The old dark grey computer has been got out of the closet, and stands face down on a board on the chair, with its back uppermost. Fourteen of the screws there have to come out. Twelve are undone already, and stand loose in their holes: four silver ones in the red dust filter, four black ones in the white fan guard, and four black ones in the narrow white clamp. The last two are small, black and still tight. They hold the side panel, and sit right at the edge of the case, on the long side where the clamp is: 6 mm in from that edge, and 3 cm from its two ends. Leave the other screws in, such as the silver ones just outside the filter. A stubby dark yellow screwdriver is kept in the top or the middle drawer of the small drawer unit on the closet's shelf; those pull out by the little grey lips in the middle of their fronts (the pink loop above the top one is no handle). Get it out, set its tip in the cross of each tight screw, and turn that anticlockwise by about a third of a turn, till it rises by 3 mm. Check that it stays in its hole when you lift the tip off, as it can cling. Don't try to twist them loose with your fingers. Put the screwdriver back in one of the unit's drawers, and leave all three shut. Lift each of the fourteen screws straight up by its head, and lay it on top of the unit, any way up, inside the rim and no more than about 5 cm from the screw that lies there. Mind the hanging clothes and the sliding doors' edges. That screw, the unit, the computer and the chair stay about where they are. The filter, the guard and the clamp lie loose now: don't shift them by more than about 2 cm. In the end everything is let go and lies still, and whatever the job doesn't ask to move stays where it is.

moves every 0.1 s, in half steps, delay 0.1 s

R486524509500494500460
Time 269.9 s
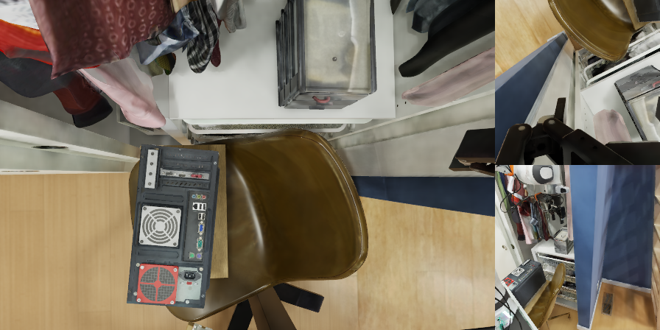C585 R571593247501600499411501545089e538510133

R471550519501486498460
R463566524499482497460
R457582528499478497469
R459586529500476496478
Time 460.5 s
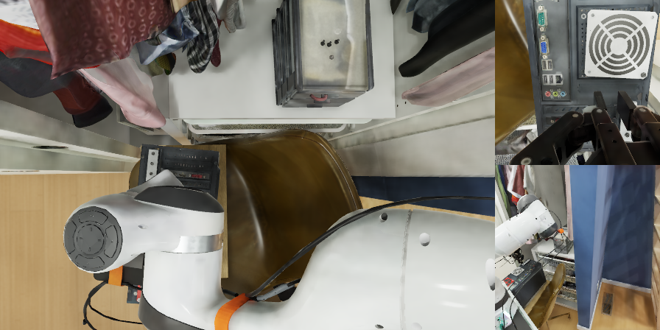C585 R471692231506600500401506510021e569569206

R412554494499500513500
R423550500501500513500
R433546506501500513500
R443538508501498513500
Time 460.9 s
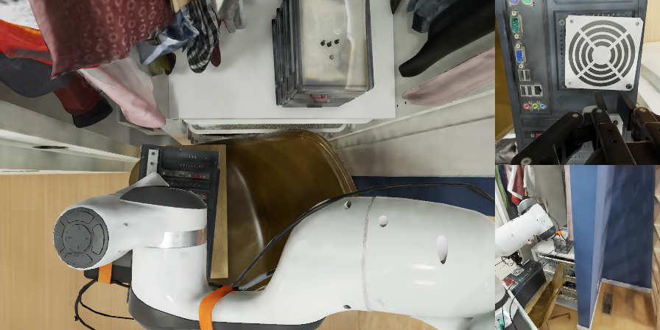C585 R466698230505600500401505510021e565574209

R450534507499498513500
R454530504499498513500
R453528499500498511500
R454528497500496511500
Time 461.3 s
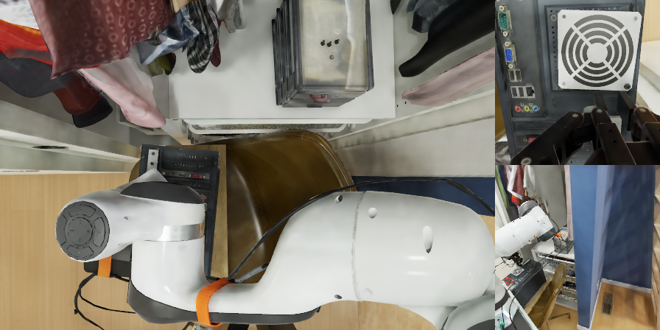C585 R466701231505600499401505511021e564576210

R454526497500496511500
R454526497502496511500
R454526497502496511500
R455526495500496511500
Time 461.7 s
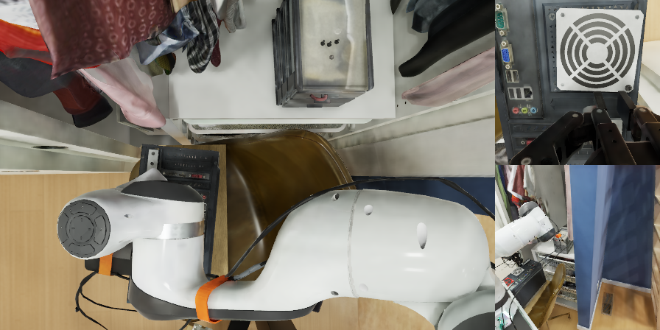C585 R465702232505600500401505510021e564578210

R455524494500498511500
R455524495500498511500
R455520495500498511500
R455518495502498511500
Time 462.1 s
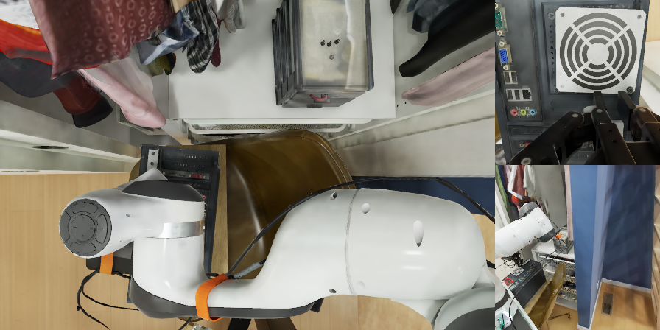C585 R466703232505600499401505511021e563579210

R455516495502496511500
R455516494502496511500
R462516492499498508500
R474512494500500506500
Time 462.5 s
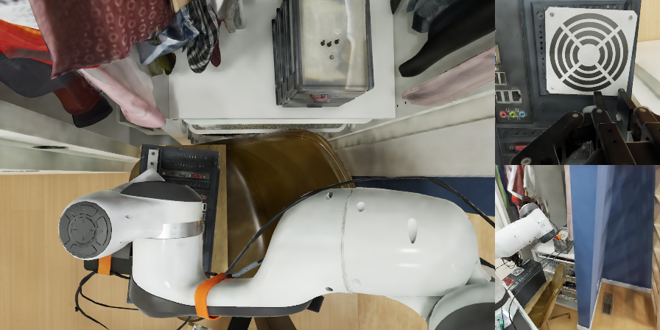C585 R462704231502600500400502509021e563580211

R486508497
R496506499
R501504498
R504502500
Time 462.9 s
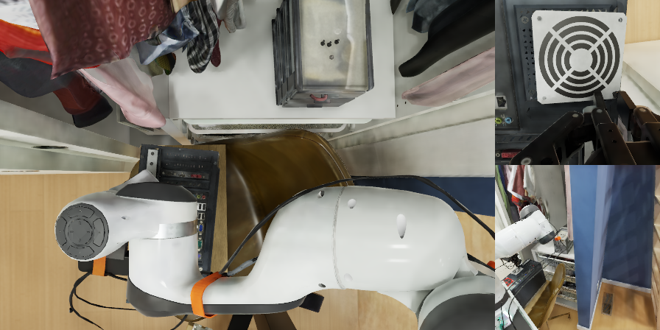C585 R459705231500600500400500509021e562582211

R504502500
R504502500
R504502500
R504502500
R504502500498500499480
R504502500498500499480
R507502498498500499484
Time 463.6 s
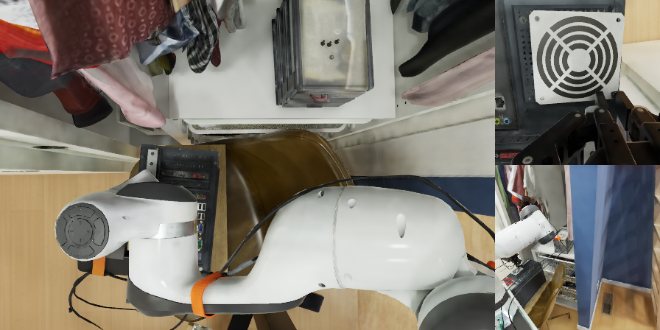C585 R458705231499600500400499509008e562582211

R511504498499500497493
R513504499
R513504499
R513504499
R513504499
R513504499
R513504499
R513504499
R516502498
R519500496
R523498496
R526496493
R529492492
R531490491
R531488491
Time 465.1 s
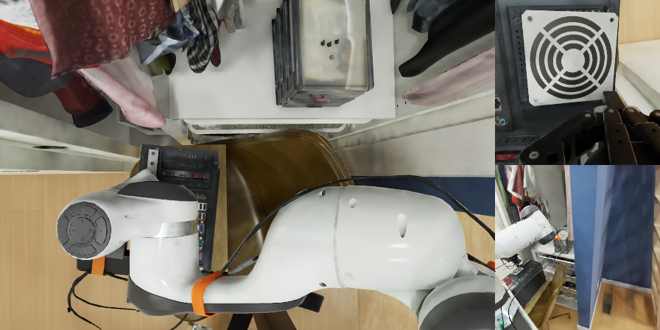C585 R458705231498600500401498510003e562582211

R529484492
R529480492
R527478491500498494499
R527466491500498494500
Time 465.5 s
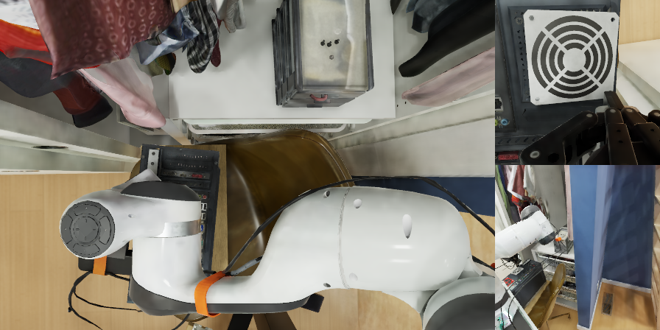C585 R459705231497600500401497510001e563582211

R525454490500498494500
R551424500503498493500
R576396510505498491500
R603372522509498488500
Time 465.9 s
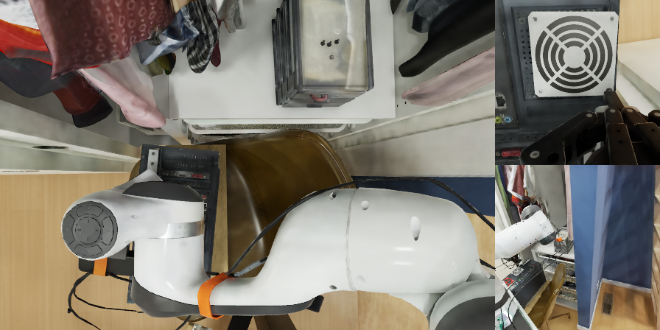C585 R460700232496600501401496512001e567580209

R593394514508498486500
R601392515508498484500
R602390520509496482500
R606378530510496480500
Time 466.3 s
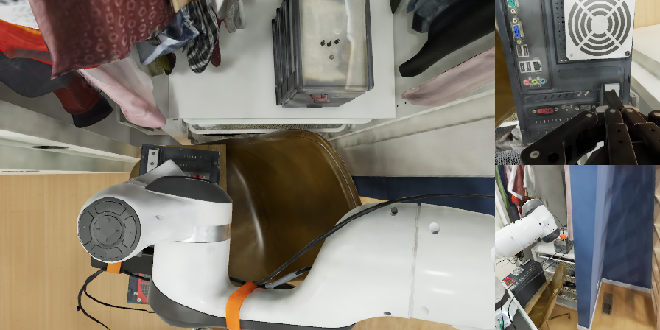C585 R471687238497600505401497514001e576571203

R614372544512498479500
R619370548512498479500
R620376550512498479500
R617380552512498479500
